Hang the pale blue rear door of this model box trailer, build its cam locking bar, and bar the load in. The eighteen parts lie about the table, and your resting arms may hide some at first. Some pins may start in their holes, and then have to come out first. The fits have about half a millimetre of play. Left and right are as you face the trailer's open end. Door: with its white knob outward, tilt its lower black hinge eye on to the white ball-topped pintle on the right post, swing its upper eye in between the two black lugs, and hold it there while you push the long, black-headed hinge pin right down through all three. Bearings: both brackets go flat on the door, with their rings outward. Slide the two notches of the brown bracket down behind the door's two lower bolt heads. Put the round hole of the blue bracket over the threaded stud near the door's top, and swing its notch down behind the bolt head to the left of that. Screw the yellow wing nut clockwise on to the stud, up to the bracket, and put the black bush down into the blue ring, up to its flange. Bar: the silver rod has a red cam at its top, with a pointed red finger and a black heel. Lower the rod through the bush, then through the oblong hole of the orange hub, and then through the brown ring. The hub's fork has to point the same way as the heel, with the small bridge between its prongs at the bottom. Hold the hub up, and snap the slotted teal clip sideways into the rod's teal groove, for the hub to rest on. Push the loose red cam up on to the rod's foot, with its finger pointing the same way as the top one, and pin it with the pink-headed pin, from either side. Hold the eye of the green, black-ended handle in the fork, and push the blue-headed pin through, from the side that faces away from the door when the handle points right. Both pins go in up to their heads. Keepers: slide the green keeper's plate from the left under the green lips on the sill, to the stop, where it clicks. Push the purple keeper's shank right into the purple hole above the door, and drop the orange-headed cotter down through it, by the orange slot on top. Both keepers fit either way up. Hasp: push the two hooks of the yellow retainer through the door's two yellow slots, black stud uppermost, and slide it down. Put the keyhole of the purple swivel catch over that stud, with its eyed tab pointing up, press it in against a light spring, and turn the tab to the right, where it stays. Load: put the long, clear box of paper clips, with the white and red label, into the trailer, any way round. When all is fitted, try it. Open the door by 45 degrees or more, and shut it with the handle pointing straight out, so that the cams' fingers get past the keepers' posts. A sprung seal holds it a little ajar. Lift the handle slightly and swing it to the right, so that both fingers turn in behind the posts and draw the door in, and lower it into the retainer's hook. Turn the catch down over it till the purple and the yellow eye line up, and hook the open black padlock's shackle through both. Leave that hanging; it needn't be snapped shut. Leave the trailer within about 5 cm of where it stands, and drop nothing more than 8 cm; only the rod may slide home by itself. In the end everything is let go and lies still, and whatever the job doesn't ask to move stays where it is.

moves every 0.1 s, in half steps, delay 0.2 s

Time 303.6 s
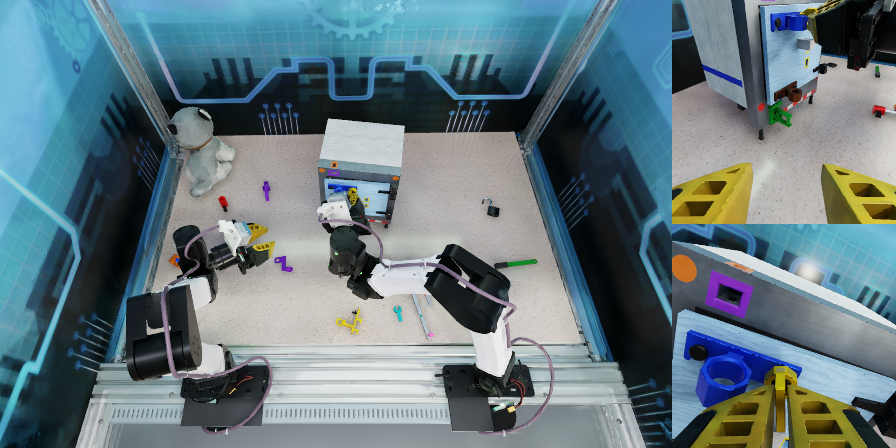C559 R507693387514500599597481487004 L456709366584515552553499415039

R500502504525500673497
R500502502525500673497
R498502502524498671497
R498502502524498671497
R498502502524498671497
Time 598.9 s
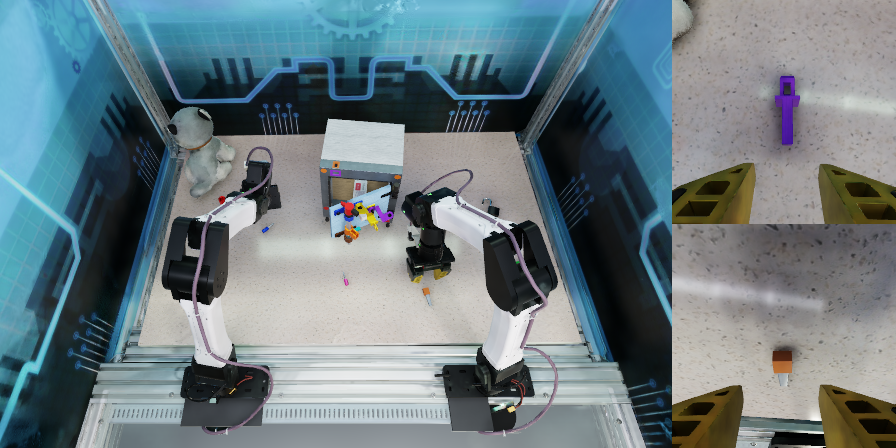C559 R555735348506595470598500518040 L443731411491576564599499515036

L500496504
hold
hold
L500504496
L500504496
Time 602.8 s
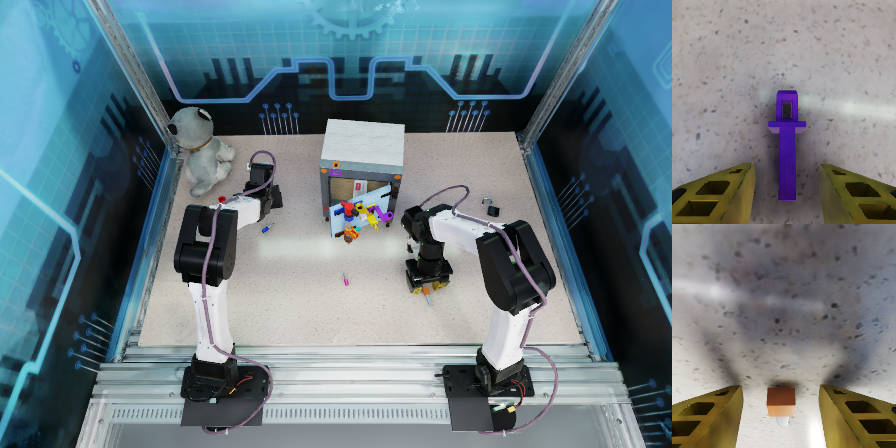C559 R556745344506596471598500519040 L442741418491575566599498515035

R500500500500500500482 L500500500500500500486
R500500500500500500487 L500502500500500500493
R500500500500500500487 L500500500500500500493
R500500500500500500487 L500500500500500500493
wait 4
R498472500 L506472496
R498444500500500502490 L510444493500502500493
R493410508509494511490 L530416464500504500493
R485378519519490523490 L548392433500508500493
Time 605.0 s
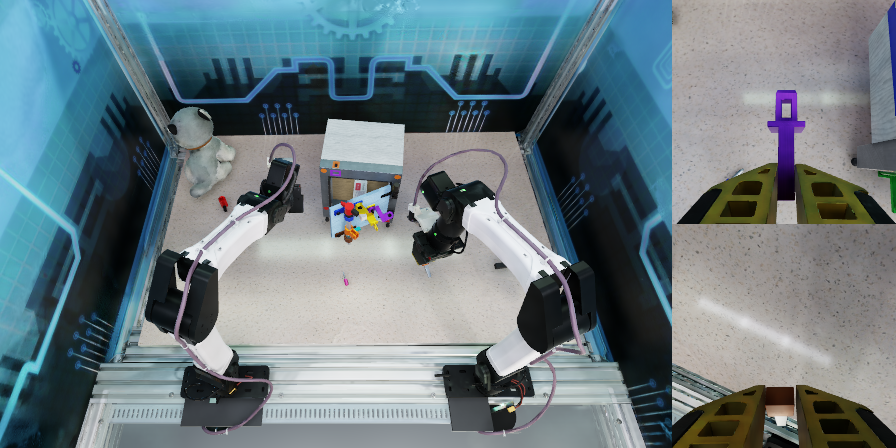C559 R549712352480598496589520540014 L465708395502574567600497500008

R479410511524488531490 L520450431496496504493
R479410511524490529490 L518442439
R481414509522490527490 L517440445502496500493
R483416511522492527490 L515442449
R485420509522492525490 L511448451502496500493
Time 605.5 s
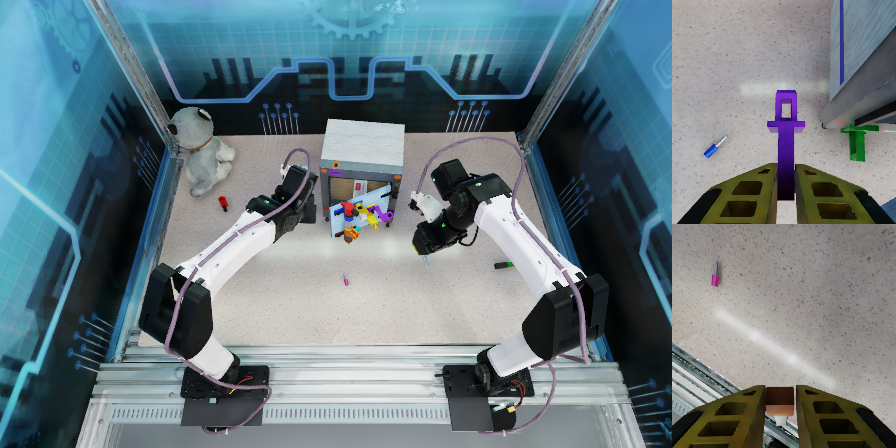C559 R546702354467594503583527549014 L474703384504577564600498496008

R486422507522494525490 L509450453
R486420507522492525490 L509452453504496502493
R487420509522494525490 L507450455504496502493
R487418509524494525490 L509448455504496500493
R484420507524494525490 L509446457506496500493
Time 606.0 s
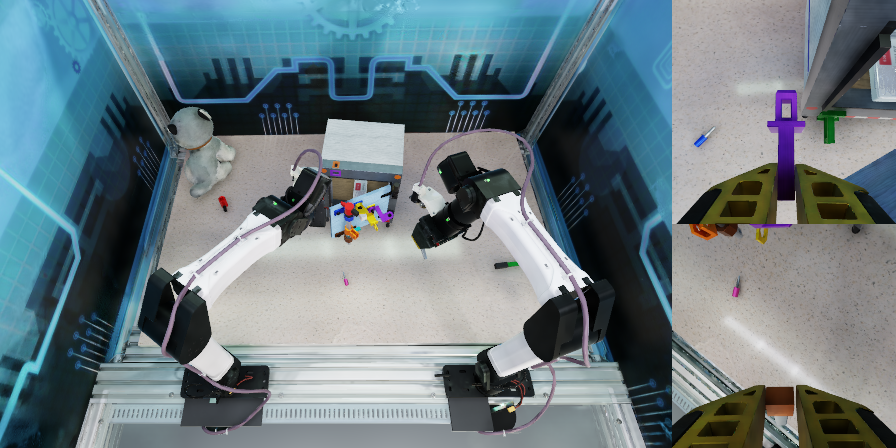C559 R544696356460592506579531554014 L480699379505577563600499493009

R484418507524492525490 L509448457506496500493
R485416509524492525490 L509450455504496500493
R487414509524492525490 L509448455504496500493
R487416509524492525490 L515446457
R479402517530486532490 L530442468506500500493
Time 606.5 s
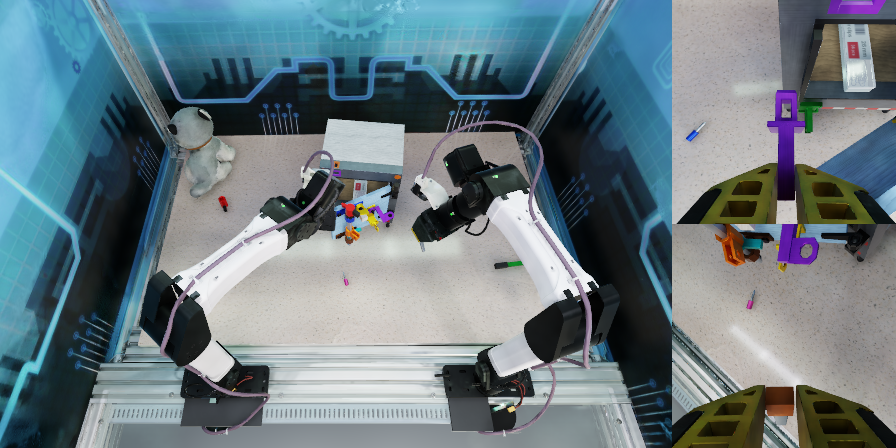C559 R543691358454588509575533558014 L485695375507577564600499491009

R472386526536482538490 L539442482504500500493
R464380538543476543490 L523460515
R459384547545472543490 L503488542498494508492
R456400559547468543490 L486510527495492510492
R452410571549466541490 L479512509495494510492
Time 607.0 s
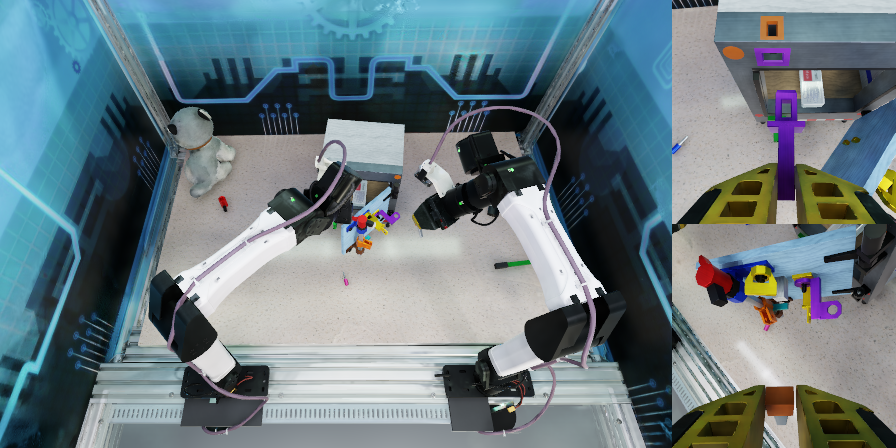C559 R540679361442580515565534567014 L495683375513573567599494486009

R451420579553464541490 L479504491496498508492
R449420585555464541490 L483496487498498506492
R449424589556462539490 L483496487498498506492
R452426593558462539490 L483496487498498506492
R455430587558464537490 L485496487498498506492
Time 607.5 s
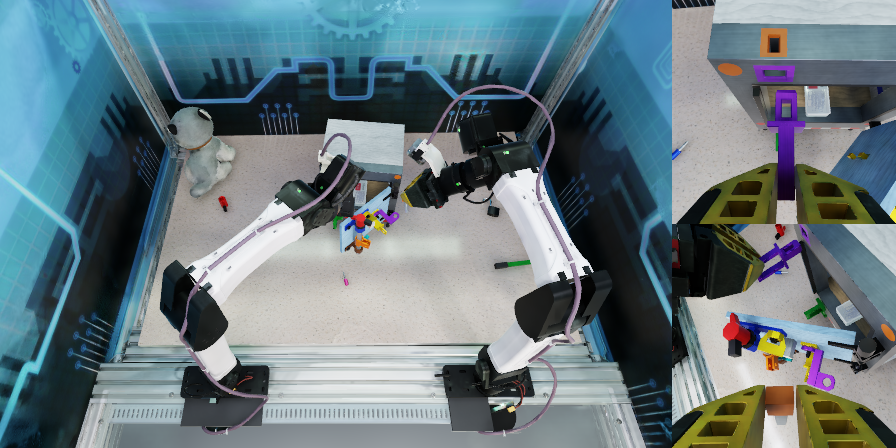C559 R532673373426566516546531583014 L495686379511574566599496489009

R462434574554468533490 L487492491
R468432562550472531490 L490490493
R479432543542478526490 L494488496
R482434535538480524490 L498486498
R486436531533482522490 L498486498
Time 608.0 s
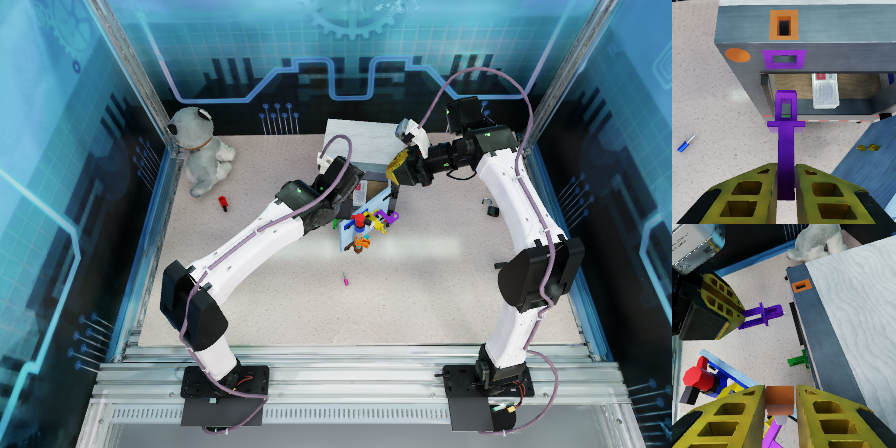C559 R525672387416553514527519594014 L493687378507576564599499489009

R488440531531484520490 L500486498
R490446529529486520490 L500488500
R492450527527488518490 L500492500
R493448524525488518490
R494446526527488518490
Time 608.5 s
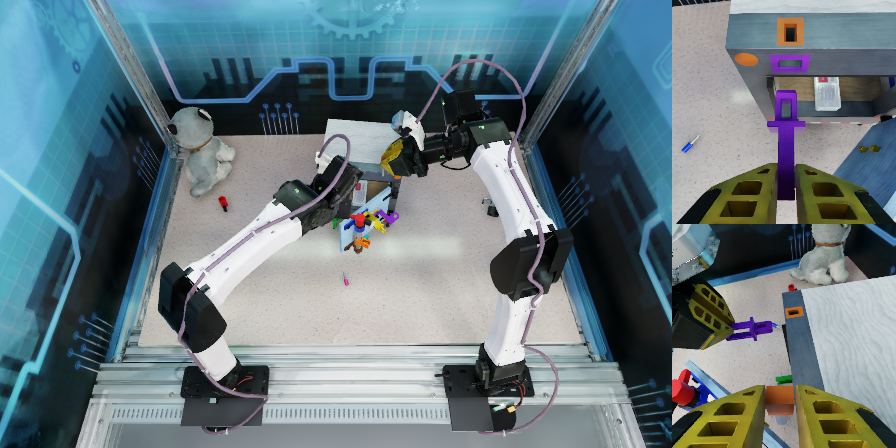C559 R522670393412547511519511598014 L493685378507575566599499490009

R493448524525488518490
R497450516521490517490
R499452512519492515490
R502452506517494513490
R502452504517496513490
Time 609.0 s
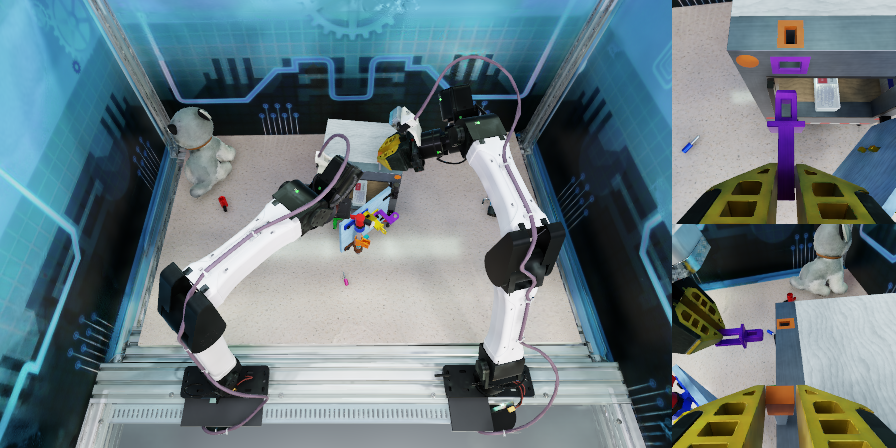C559 R520670396411544510515506599014 L493685378507575566599499490009

R502454504515496513490
R502454504515496513490
R502458504513496511490
R502464502511498509490
R500476500508498506490
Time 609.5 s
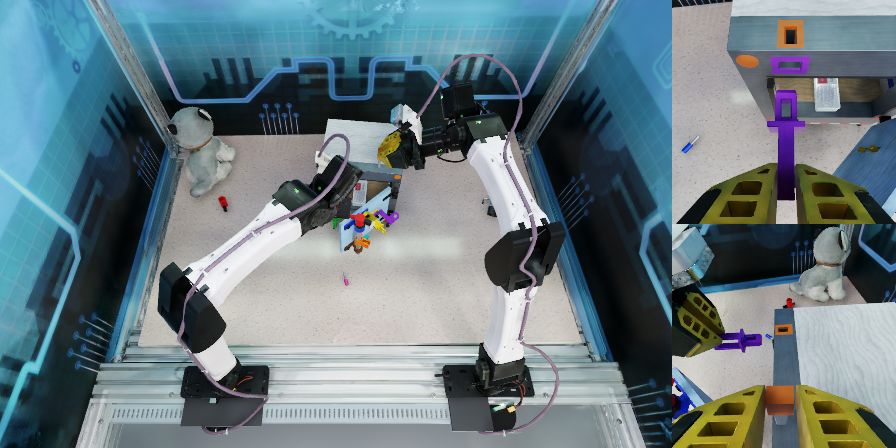C559 R520667396409541511513504599014 L493685378507575566599499490009

R500490498
R500496496
R500496496
R500498496
R502498496
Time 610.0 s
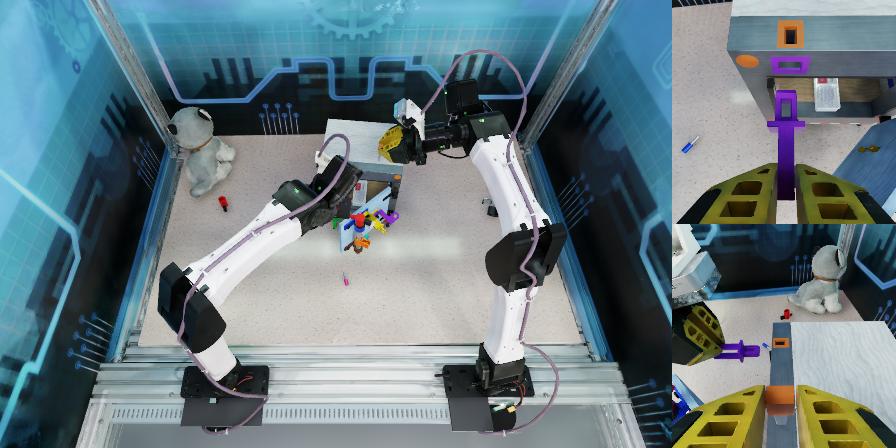C559 R520664397408537511512500599014 L493685378507575566599499490009

R502498496
R502498496
R500498496
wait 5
R500506500
R500508500
R500506502
R500504502
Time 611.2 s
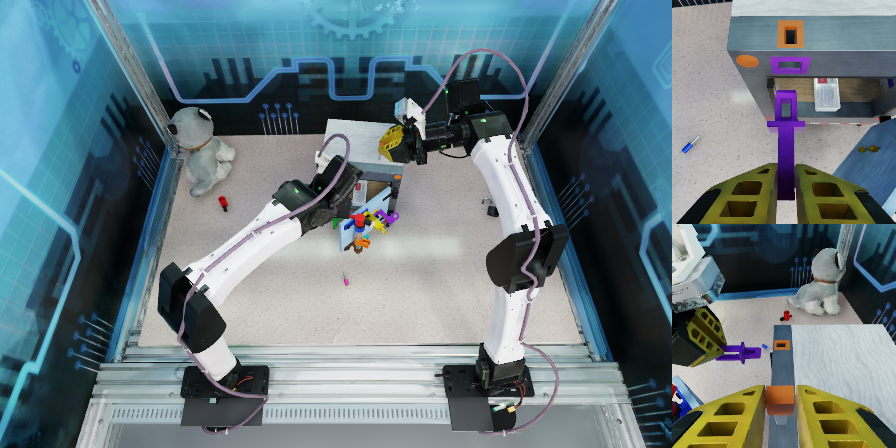C559 R521663397408537511512499599014 L493685378507575566599499490009

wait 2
L502498506
L505496512
L507496518502502498492
L509496521
L508502526
L506504526
L507510522
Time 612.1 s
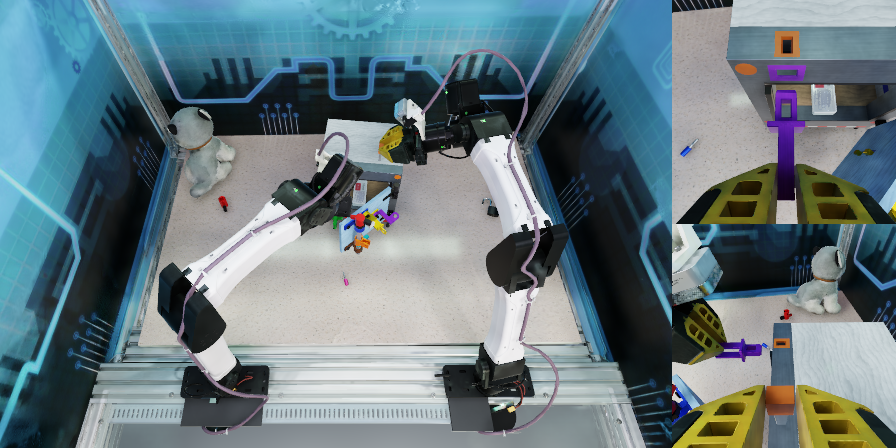C559 R521663397408537512512499599014 L493683379509574567599498489009

L509518517
L509522513494502504492
L509522513494502504492
L507520514494502504492
L505520510
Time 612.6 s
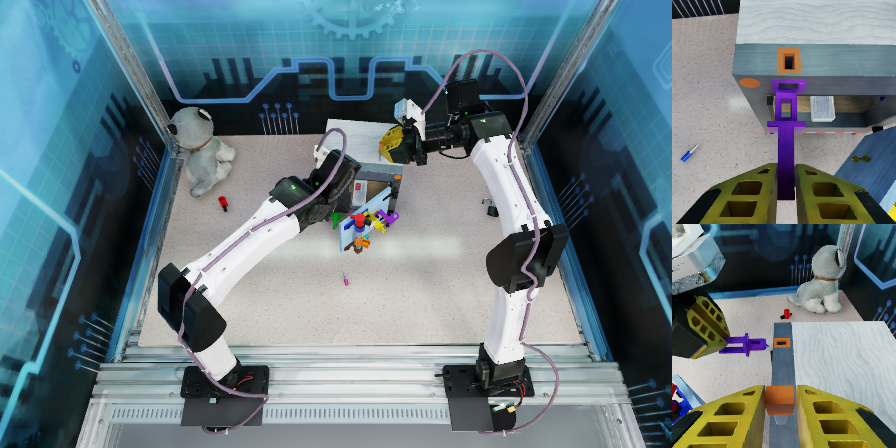C559 R521664397408538512512500599014 L493682380509573568599497489009

L500514504
R500504502 L498504500
R500504502
R500504502
R500504500
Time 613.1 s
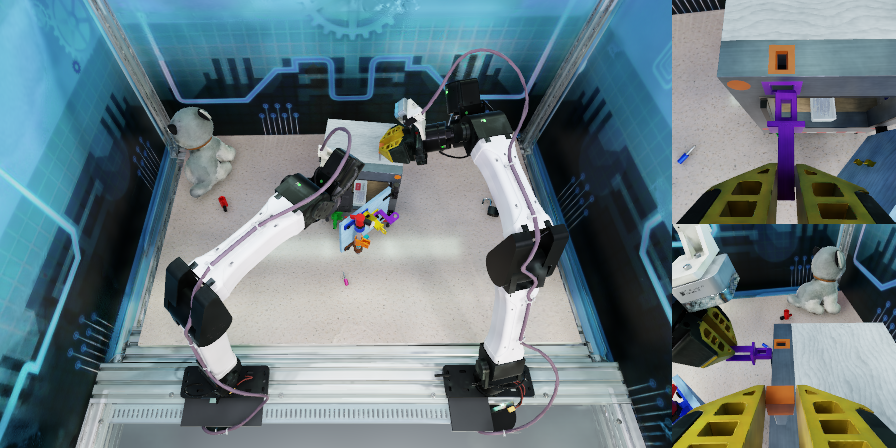C559 R521663397408537512512499599014 L494684382509575566599498488009

hold
hold
hold
hold
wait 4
L500500506
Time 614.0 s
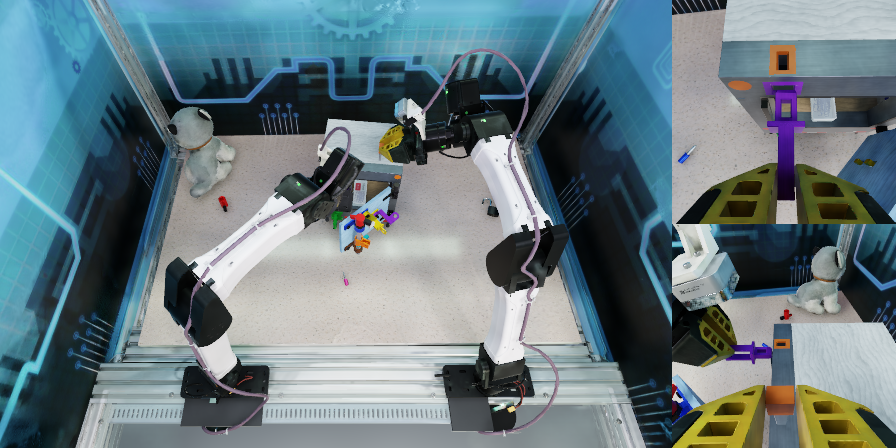C559 R521663397408537512512499599014 L494684381509575566599499488009

L501500510
L503500514
L503502518
R498504500 L505506514
L505506514
L505508514
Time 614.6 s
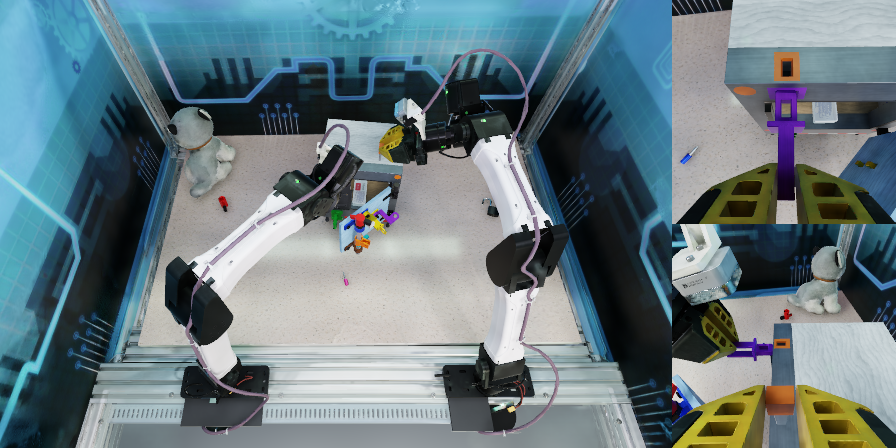C559 R521663397408538512512500599014 L494683382508575565599499488009

L507506514
L507506514
L505506514
L505502510
L504498504
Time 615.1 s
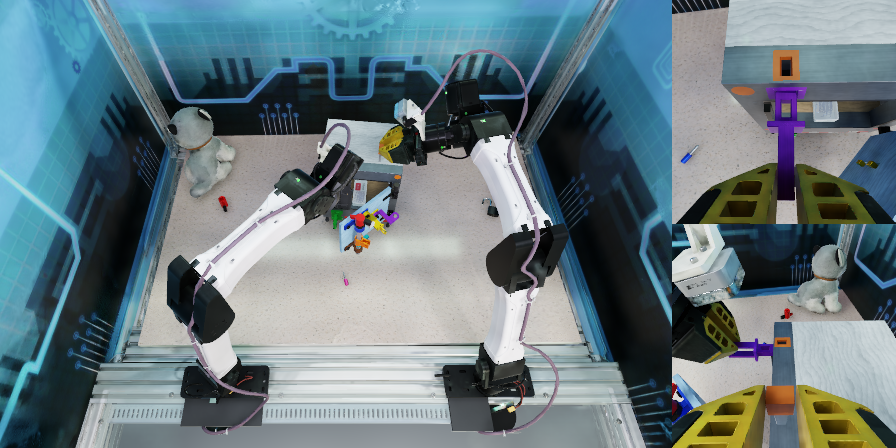C559 R521664396408538511512500599014 L494684383508576565599499488009

hold
hold
hold
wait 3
L502498504
L501500510
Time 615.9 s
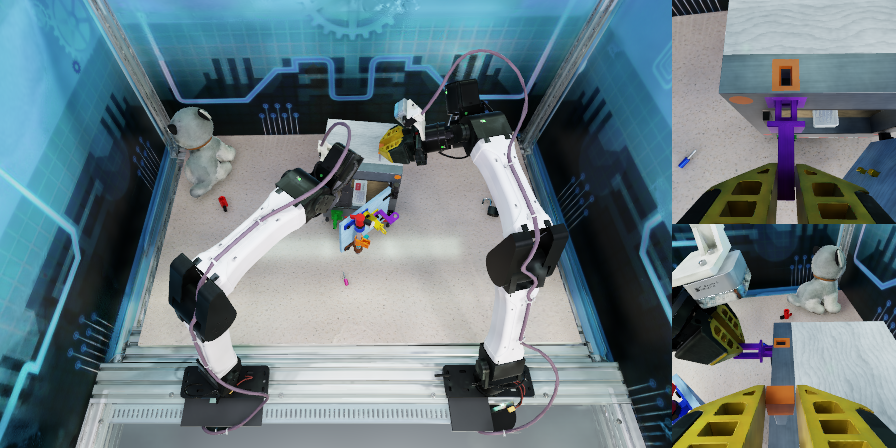C559 R521664397408537512512500599014 L494684384508575565599499489009

L501500516
L503500520
L503500524
L503500524
L503500516
L501500510
L500500504
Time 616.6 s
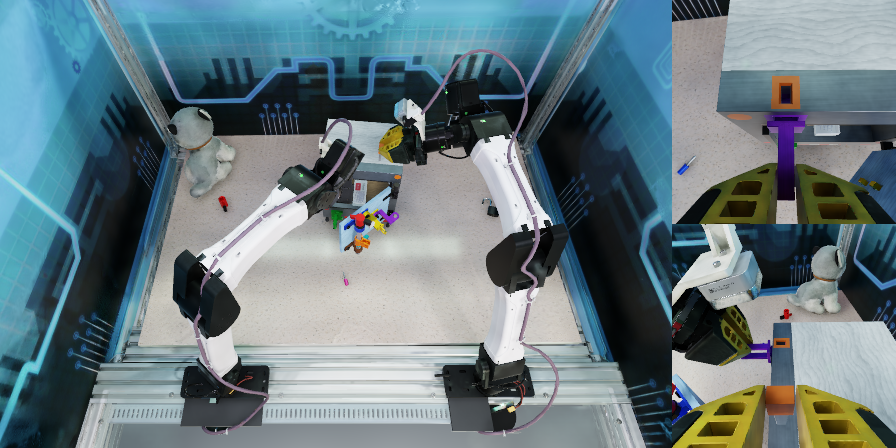C559 R521664397408537512512500599014 L494684388508574566599499489009

hold
hold
hold
hold
hold
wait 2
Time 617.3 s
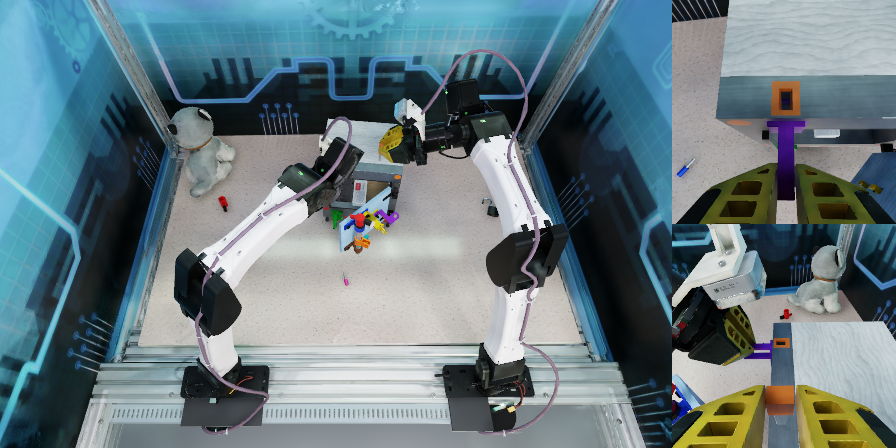C559 R521664397408537512512500599014 L494684388508575566599499489009

hold
L504500498502500500524
L508500494502500500524
L508500494502500500519
L506502492
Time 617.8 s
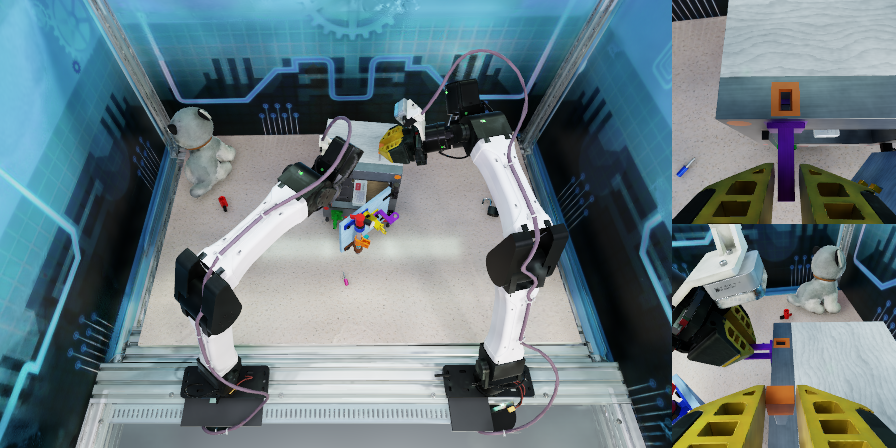C559 R521664397408537512512500599014 L495684388509575566599499488022

L504502492
L502502492
L502502492
L502504492
L500504492
L498504494
L498504494
L498504494
L498502494
L496498496
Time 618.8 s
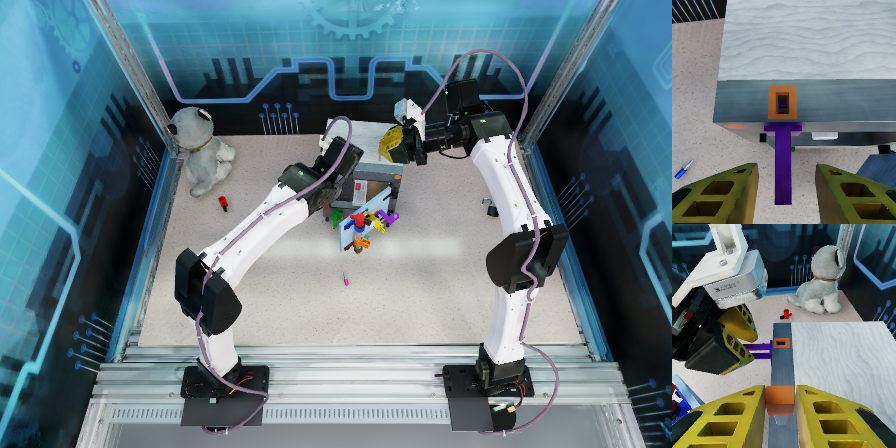C559 R521664397408537512512500599014 L495685388509575566599499488032

L496496498
L496496498
L498494498
L498494498
L498494498
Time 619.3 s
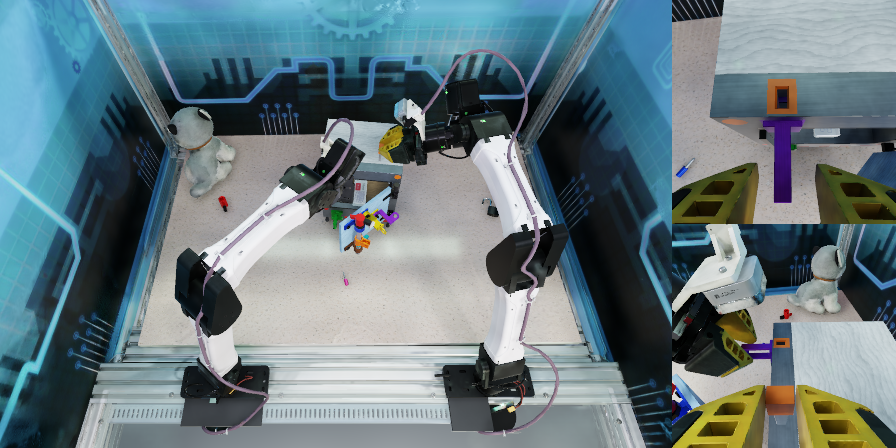C559 R521664397408537512513500599014 L495685388508575566599500489032

L498494498
L497474480
L494454460
L484440443
L474428433
R476498501 L447456455500494500514
R452496503 L427492478498488502514
R432494506 L414532495494486504508
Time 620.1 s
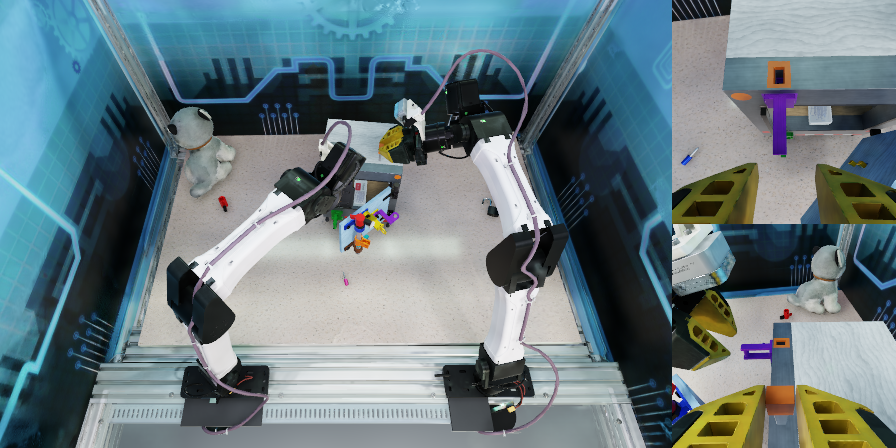C559 R521664397408538512513500599014 L494679381509574567599498488035

R438494506 L432542504492488504500
R439494516 L437540514496488502500
R439494526 L443530516502492498500
R432492530 L431534514504492496500
R431496526 L425532517504492496500
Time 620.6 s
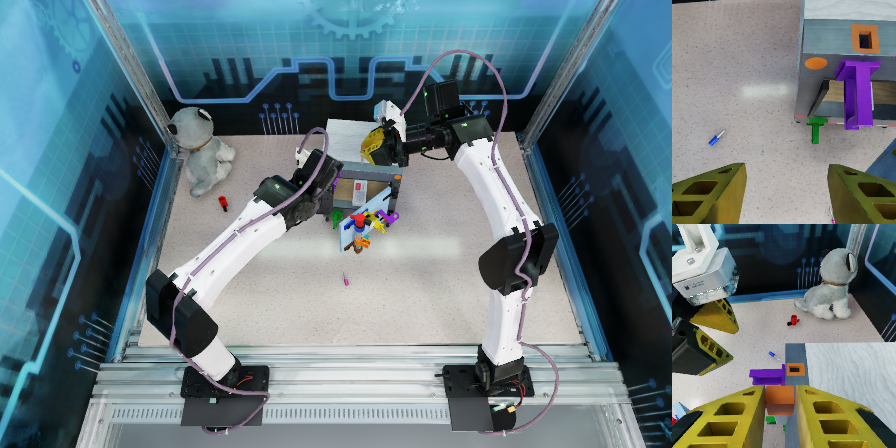C559 R510663395408538510511501599014 L481685378501577564600501496046

R431498522 L431532518504494496500
R439500522 L437534520504496496500
R459508525504504502490 L439536522502498496500
R477514521504502502490 L437536526502498496500
R489520519506502502490 L438534528504500496500
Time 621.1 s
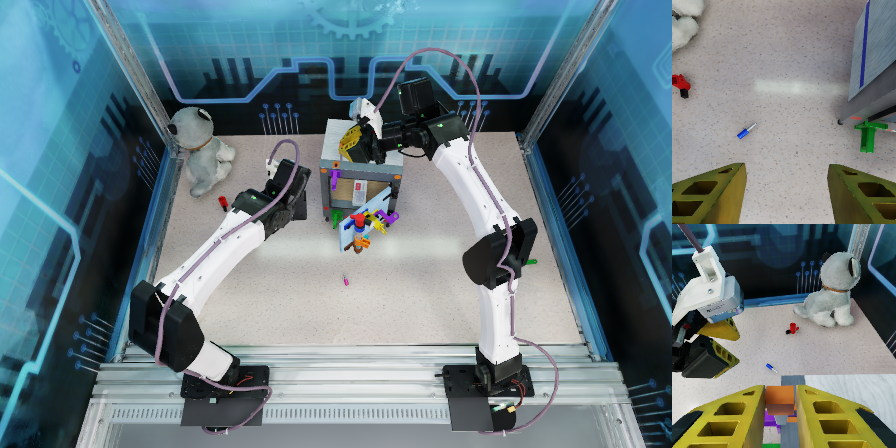C559 R498664397408539510511502599014 L464695380494577563600501508046

R493522516 L438534532504500496500
R495518514 L440534534504500496500
R497494510506502504490 L442532538506500496500
R496488508508502504490 L442536542504502498500
R496490508506500504490 L443542546502502498500
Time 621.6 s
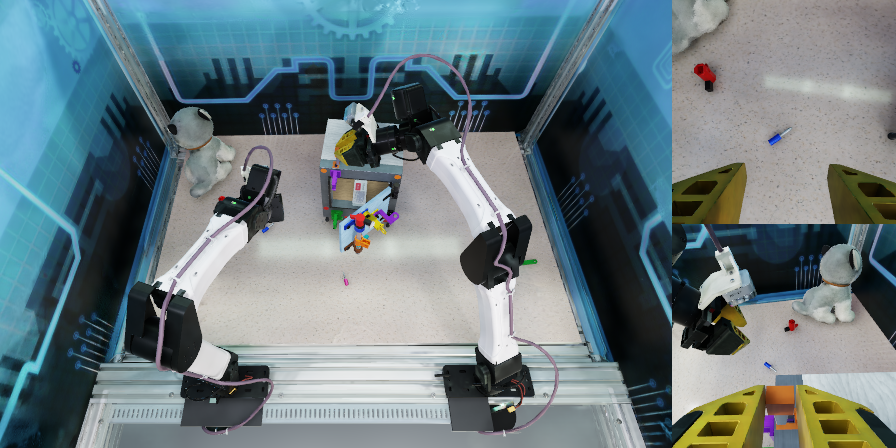C559 R496668399409539510512503599014 L449704384489578562599501517046

R498488506506500502490 L443546550502502498500
R498486504506500502490 L466544538
R498486504506500502490 L466550538498506498500
R498488504506500502490 L461550542498504498500
R498488502 L443556552498500498500
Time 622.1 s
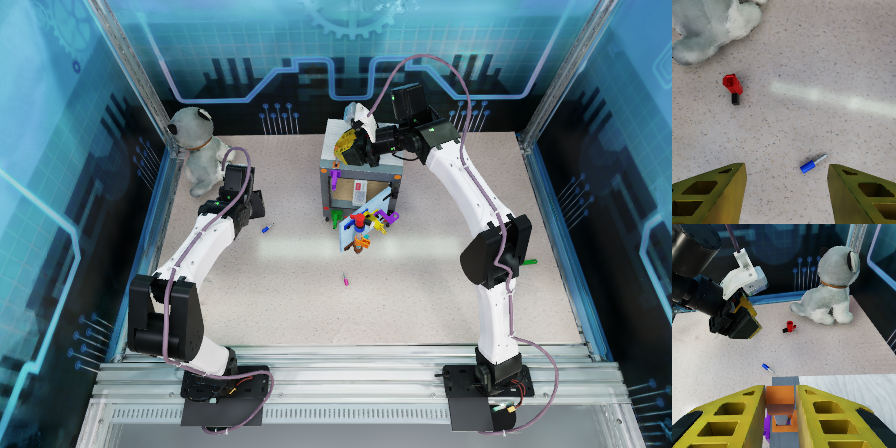C559 R496669399408539511513502599014 L436710389486576563597499523046

R498492502 L435564552496500500500
L437562552498500500500
L445552551
R500506500 L463536544502504498500
R498506500 L469528542502506498500
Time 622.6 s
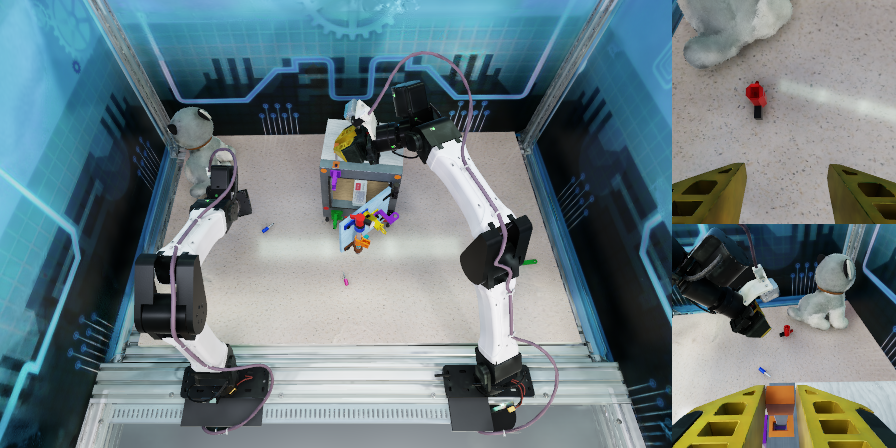C559 R496666400408537512513500599014 L424719396481577561596500529046

R498506500 L475520544504506498500
R500506500 L473520544504506498500
R500506500 L472516542504506498500
R498506500 L478512539502506498500
R498506500 L482510537502506498500
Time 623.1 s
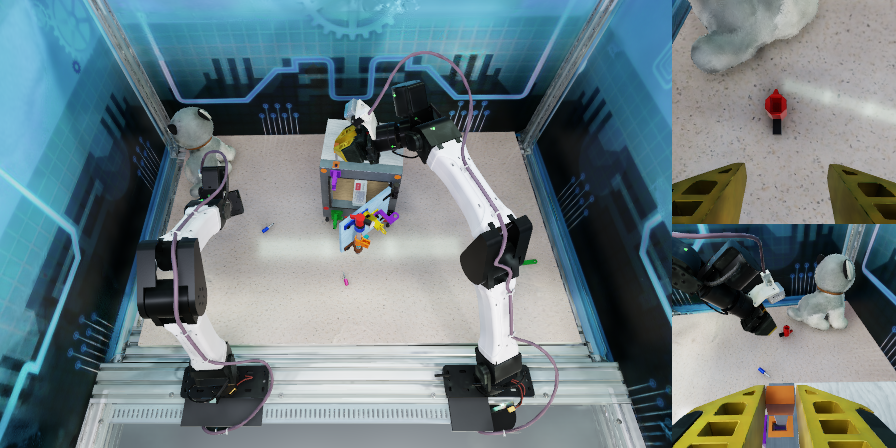C559 R496666400408537512513499599014 L417725400480578560595500532046

R500506500 L486510535502506500500
R498506500 L486512531502506498500
R500506500 L484514529502506498500
R500506500 L482514529502506498500
R500506500 L488510527502506500500
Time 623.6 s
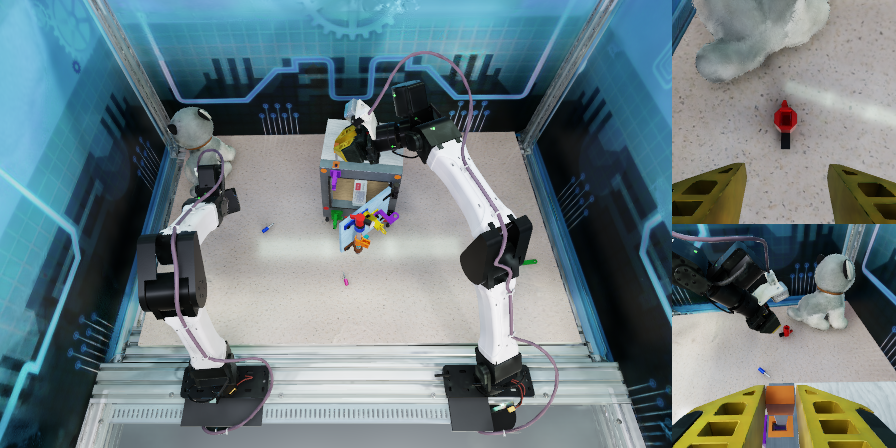C559 R496666400408537512513499599014 L414727402479577560594500533046

R500506500 L494508526502508500500
R500506500 L497504524502508498500
R498506500 L497504524502508498500
R500506500 L497506522502508498500
R500506500 L497506522500508498500
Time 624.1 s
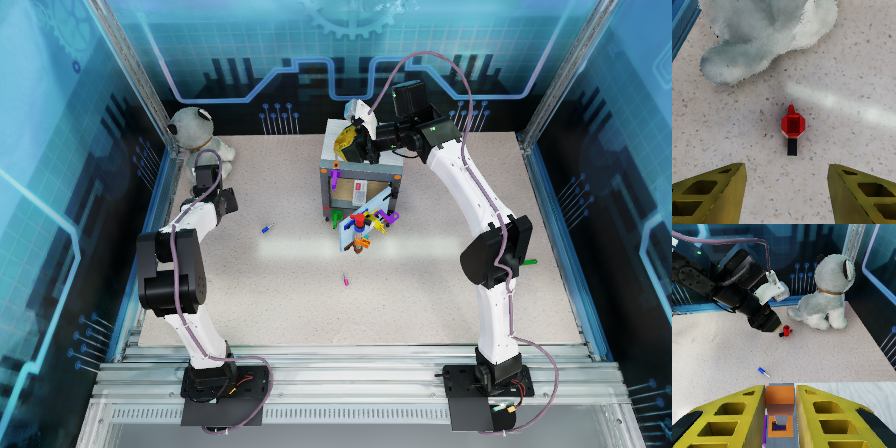C559 R496666400408537512513499599014 L413727403479577560594500534046

R500506500 L497506516500506500500
R500504500 L499504510
R500504498 L500502504
R500504500
hold
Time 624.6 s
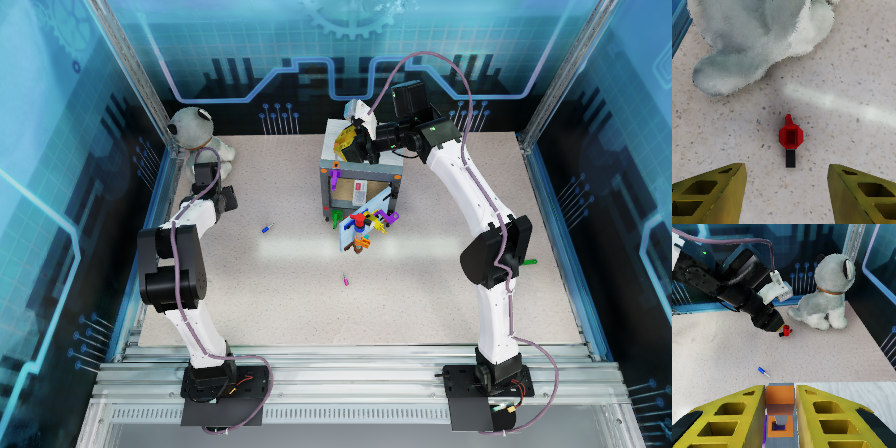C559 R496666400408538512513499599014 L412728406480577561595500531046

hold
hold
R500508498
R500514498
R500516498
R500506498
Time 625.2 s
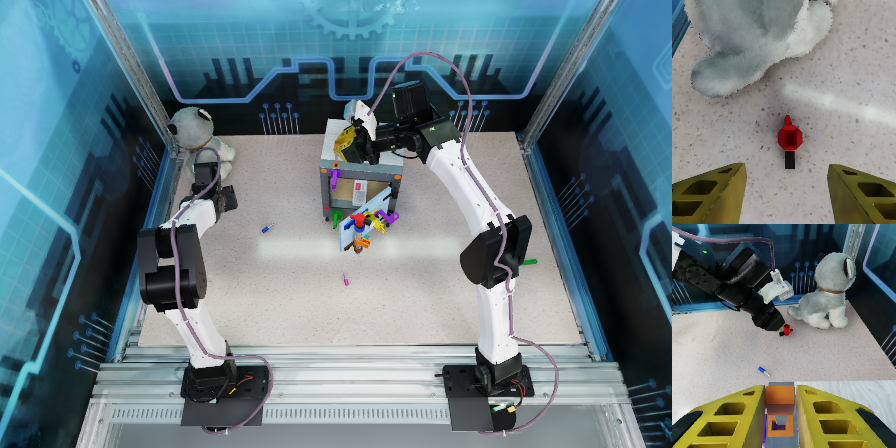C559 R496669400408539511513501599014 L412728406481577561595500531046

R500496498508500506490
R502492496506500504490
R504476496508500504490
R504452496512500507490
R504452496512500507490
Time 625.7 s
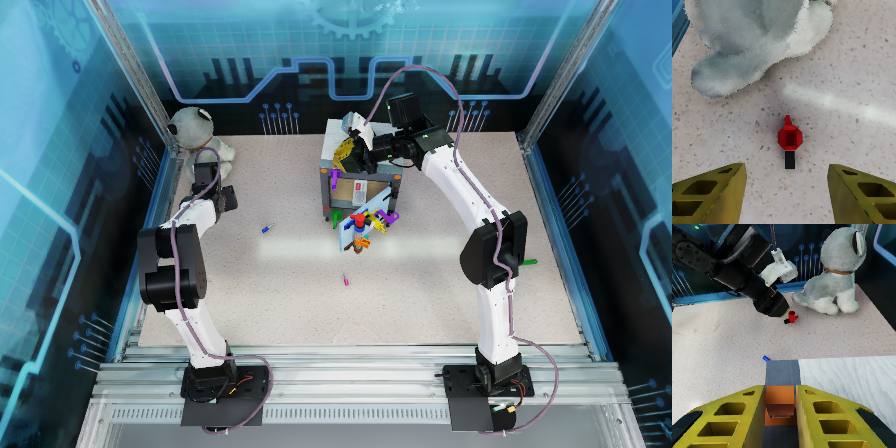C559 R495677400409541509512505599014 L412728406481577561595500531046

R504452496512500507490
R504452496512500507490
R504452496512500507490
R504454496512500505490
R504458496510500505490
R504470496506500504490
R502486498
hold
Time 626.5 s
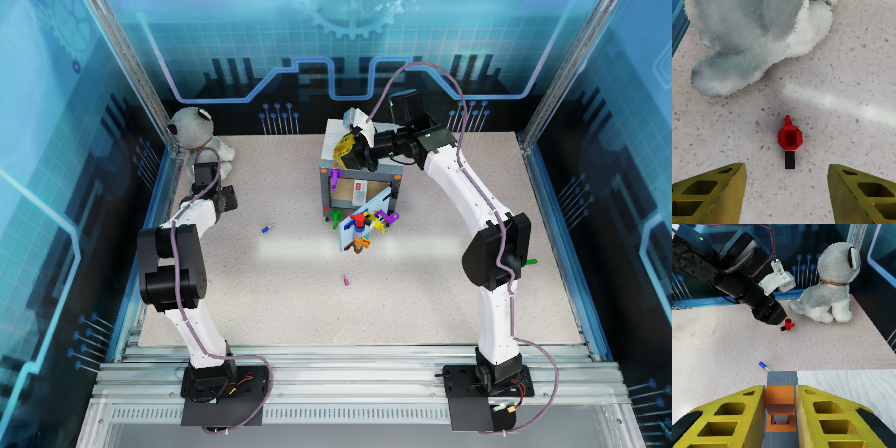C559 R495672400408538511512500599014 L412728406481577561595500531046

R500504498
R500508500
R500510498
R500512498
R500514498
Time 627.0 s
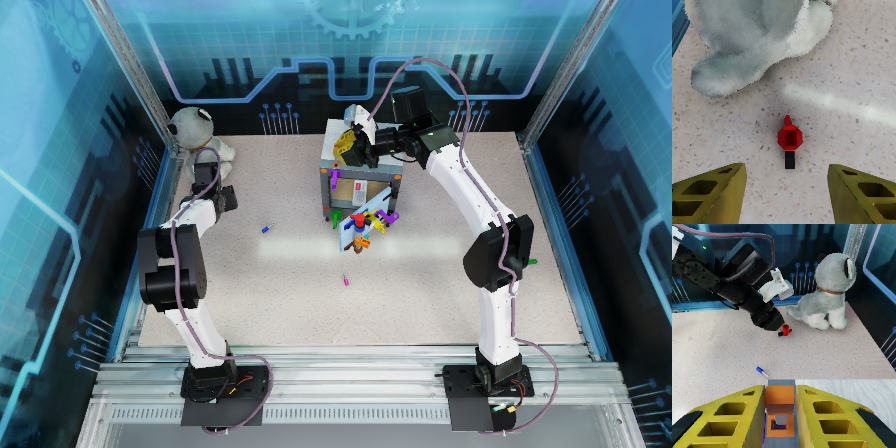C559 R496669400408536512512497599014 L412728406481577561595500531046

R500514498
R500512500
R498510500
R498510502
R498508502
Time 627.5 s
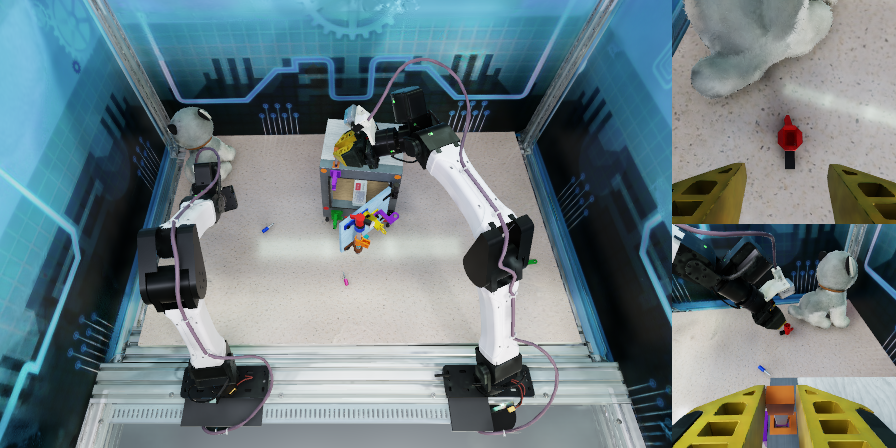C559 R496669399408537512512499599014 L412728406481577561595500531046

R498514504
R498518504
R496524504
R496530504
R496530504
R498526504
R498516506
R498516504
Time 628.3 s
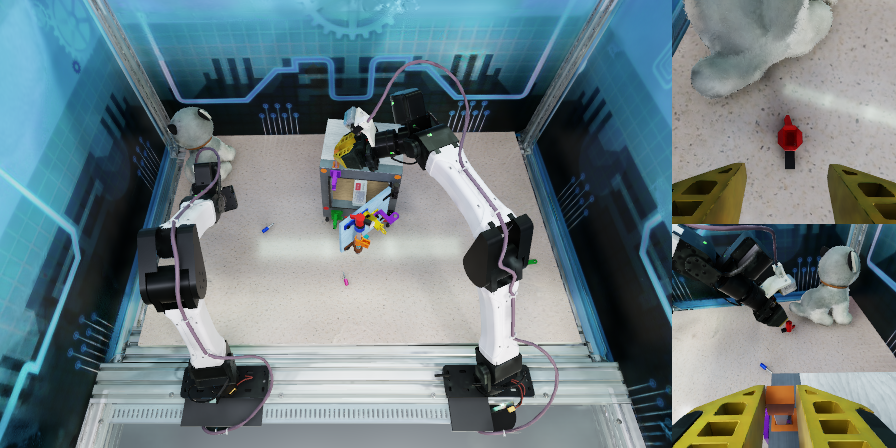C559 R496671399408538511512500599014 L412728406481577561595500531046

R496516504
R496516504
R498514504
R500508504
R500504502
hold
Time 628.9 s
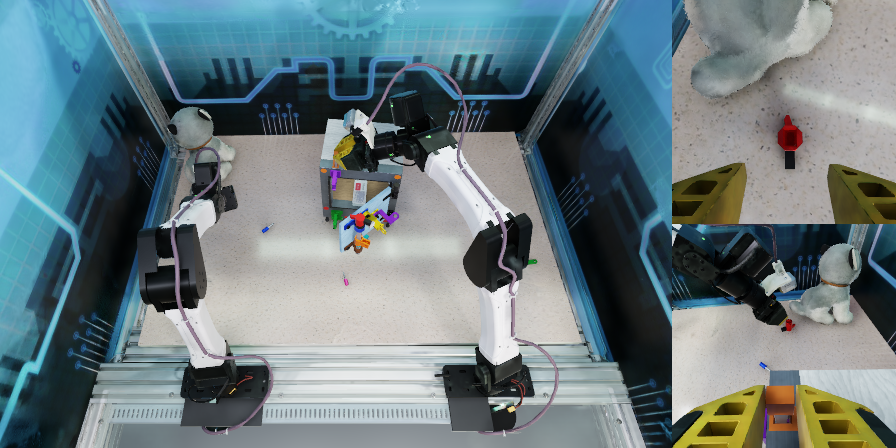C559 R495673399408538511512500599014 L412728406481577561595500531046

hold
hold
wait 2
R500504500
R500512500
R500510500
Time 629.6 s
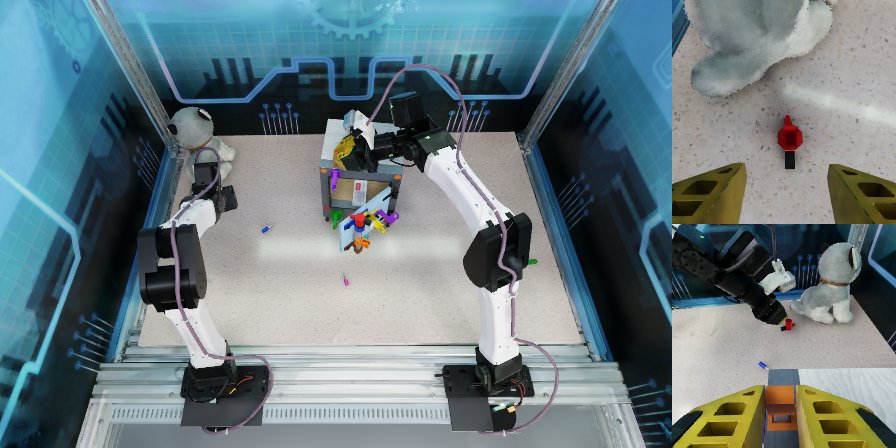C559 R495674399408538511512500599014 L412728406481577561595500531046

R500506500
R500500500
R500500498
R500504498
R500502500
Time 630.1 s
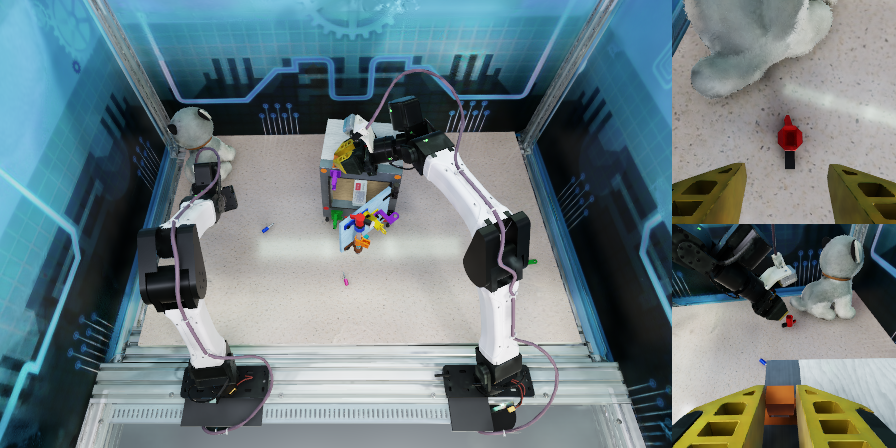C559 R495678400408538510512502599014 L412728406481577561595500531046

R500500500
hold
hold
hold
hold
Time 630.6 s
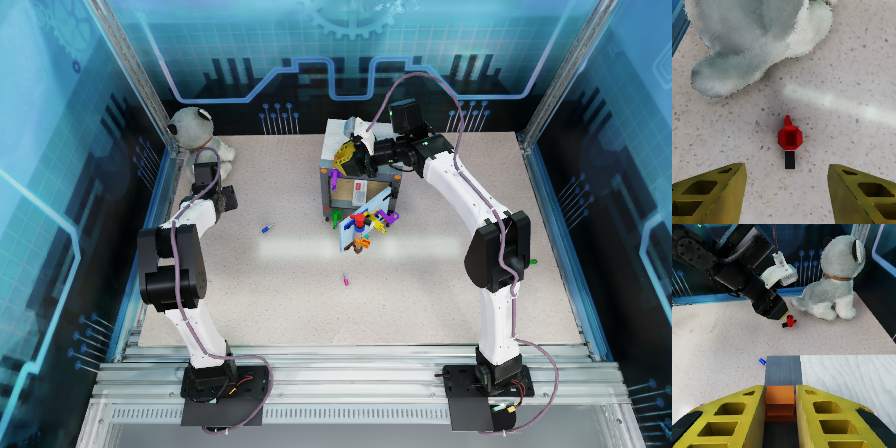C559 R495678399408537510511501599014 L412728406481577561595500531046

R502502502500502498520
R504504506500502500520
R504504506500502500516
R504502504
R504496504
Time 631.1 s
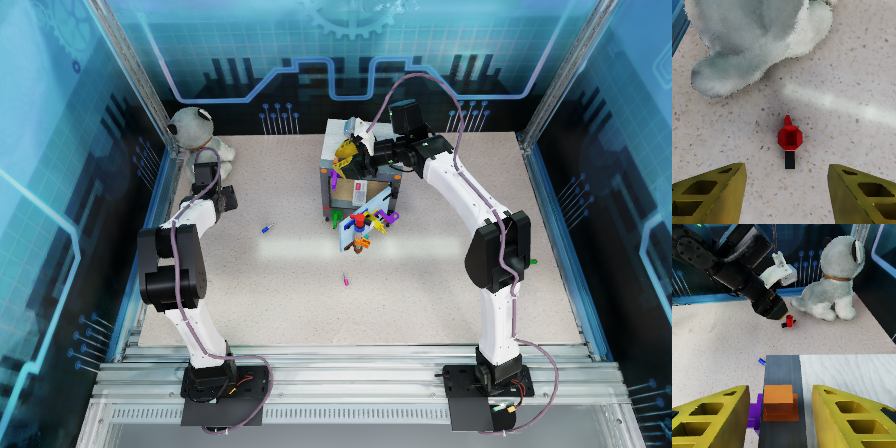C559 R495679400408537510511500599033 L412728406481577561595500531046

R504496502
R504496502
R504496502
R504496502
R504496502
R502496500
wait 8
R520486497 L499520510
R534476496 L497536518
R536472494 L497538520
